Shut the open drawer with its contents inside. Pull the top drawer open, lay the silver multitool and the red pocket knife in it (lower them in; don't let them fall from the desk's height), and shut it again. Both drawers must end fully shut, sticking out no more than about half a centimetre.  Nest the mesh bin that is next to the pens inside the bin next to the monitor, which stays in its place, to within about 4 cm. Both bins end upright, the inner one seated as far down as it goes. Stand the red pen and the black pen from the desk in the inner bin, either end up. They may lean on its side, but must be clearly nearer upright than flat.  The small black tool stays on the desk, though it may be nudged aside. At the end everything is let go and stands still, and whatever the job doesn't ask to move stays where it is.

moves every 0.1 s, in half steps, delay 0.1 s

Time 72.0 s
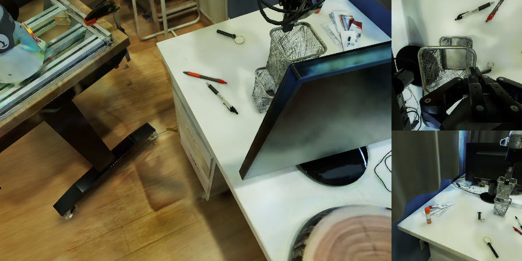C563 R552600364505599489472512595005e439489367

R496496495
R497496497
R495498497
R496498499
R496500499
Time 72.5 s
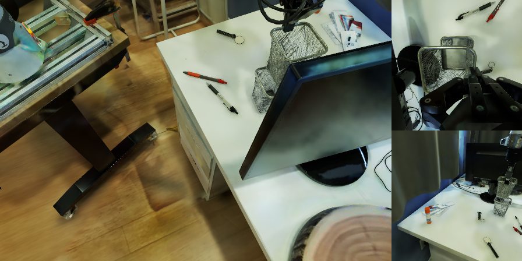C563 R552600363505599489472512595005e438489367

R496500499
R496502499
R496502499
hold
hold
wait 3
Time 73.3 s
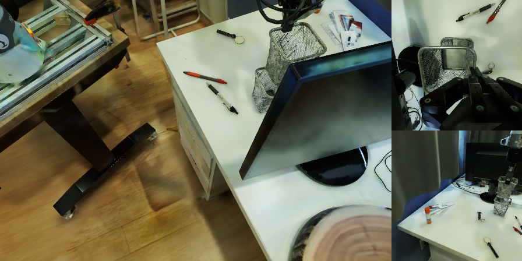C563 R551600363504599488472512595005e438489367

hold
R508516498
R513534496
R513556496
R516574497
R518604496
R518624496
R519624494
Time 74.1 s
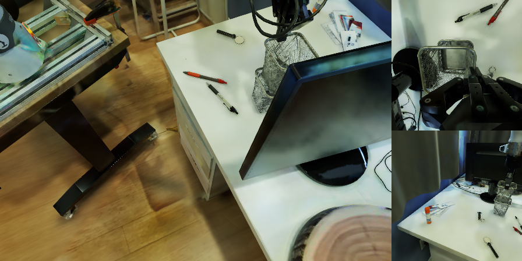C563 R551611363504599488470512595005e441493367

R519616494
R521588493
R521564493501504496495
R523544493501504496495
R523532493501504496495
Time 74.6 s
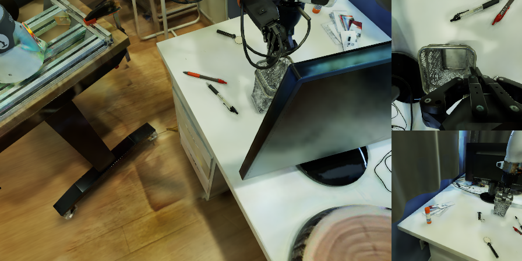C563 R550627363503599489470512595005e447499366

R523524493499504496521
R523520493499504496521
R523516493499504496520
R523516495501504496511
R523516495
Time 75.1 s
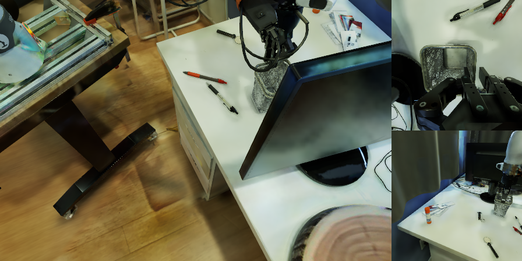C563 R550627363503599488471512595026e448500366

R521518493
R519518494
R513514496
R510508499
R504502501
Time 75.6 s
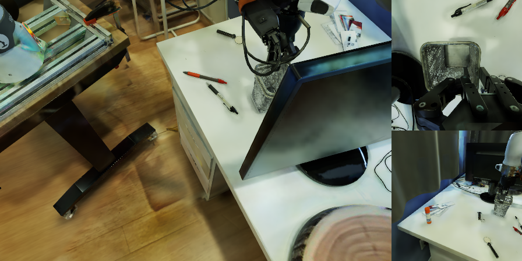C563 R553630362505599488473513595026e449502366

hold
R498496501
R496496501
R496496501
R496498501
R496498501
R496498501
R496498501
R496498501
R494498502
R494498502
R494498502
R494498502
R494498502
R494498502
R494498502
R496498501
R496496501
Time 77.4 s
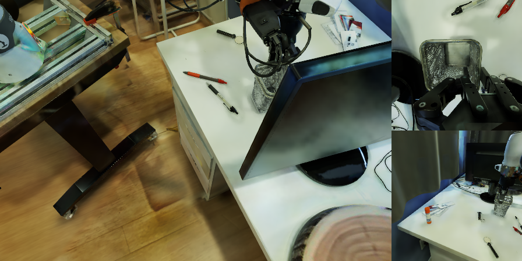C563 R553630362505599488473513595026e449502366

hold
hold
hold
hold
hold
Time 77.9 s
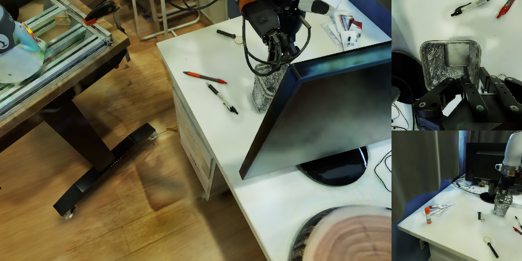C563 R553629363505599489473512595026e448501366

hold
R501476502
R500448506
R469432522506510504500
R436426537509522510500
R402454548517542520500
R382484550520558529500
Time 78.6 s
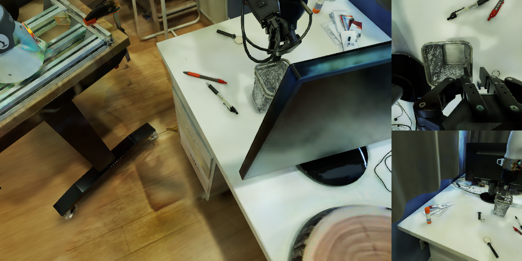C563 R548620367501600492481508598026e445497366

R380550532519568532500
R389604512512572532500
R407638498509564527500
R422652493505558523500
R455634498502540514500
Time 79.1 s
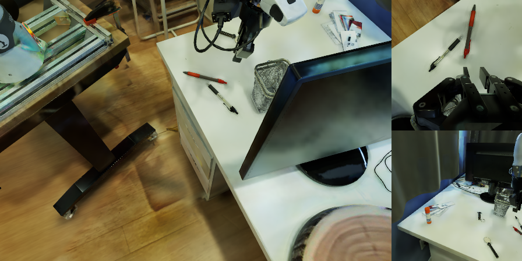C563 R525634370480598504520500598026e444496365

R481612500502524506500
R503572503500514500500
R513540502501508497500
R519518500501506496500
R521508500501506496500
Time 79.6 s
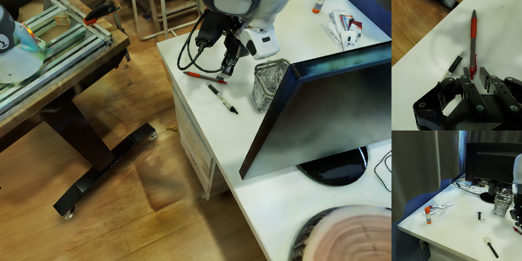C563 R520647370477597506529501596026e449502364

R521508500499504496500
R519508500
R516508499
R513508500
R508510499
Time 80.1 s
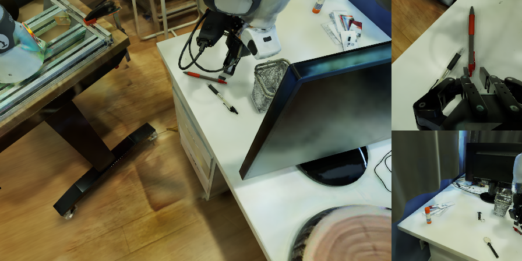C563 R522647370479597507531500595026e449502364

R504508501
R502506499
hold
hold
hold
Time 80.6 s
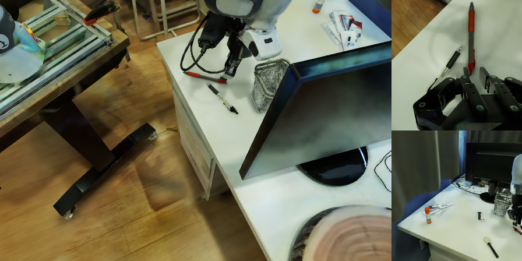C563 R523649370479598506531501595026e450504365

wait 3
R492512502
R489526504503502501500
R489528504
R489532504
R490532503
R493528504
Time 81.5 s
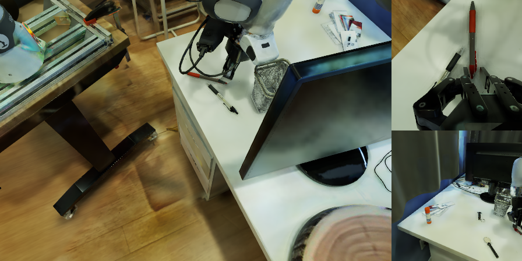C563 R522653370478597506531501595026e451505365

R495520504
R497518503
R497518503
R497518503
R497520505
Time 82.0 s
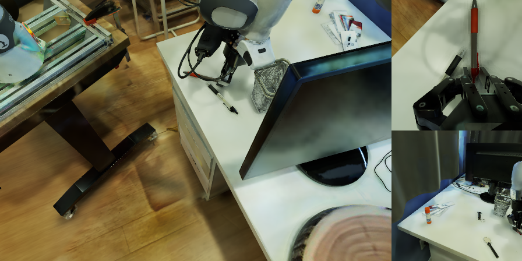C563 R521656371478597507531501595026e452507365

R499516504
R499512504
R499512504
R499512504
R499512504502500499474
R499512504502500499474
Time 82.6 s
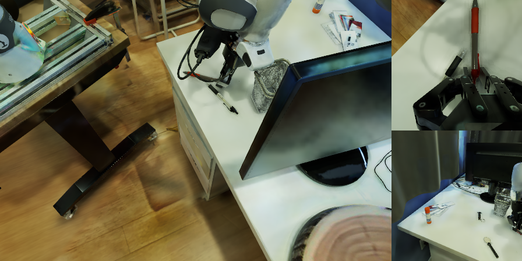C563 R521657371478597507532501595023e452507365

R499512503500498500477
R497512503500498500486
R497512503500498500486
R497512503500498500486
R497512503
R497512503
R497512503
R497512503
R497512503
R497512503
R497512503
R497512503
R497512503
R497512503
R497512503
R497512503
R497488503
R497464503
R499420503496502495490
R499376503491504492490
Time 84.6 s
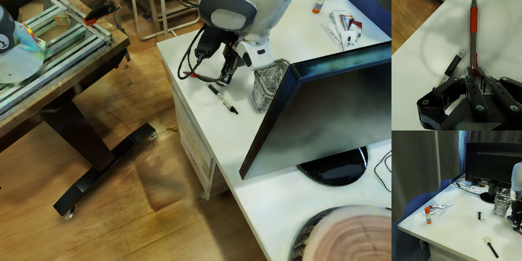C563 R522656371479598507532500595014e450505366

R496332499478510484490
R486302496468514479490
R477290493458518474490
R472288490455520470490
R472294486453520465490
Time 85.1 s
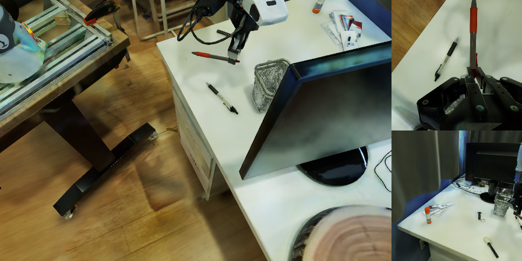C563 R528626371494599490542511590014e438490371

R476300478452522461490
R488320464448522456490
R502336453445522452490
R520370439444520449490
R538400429443516447490
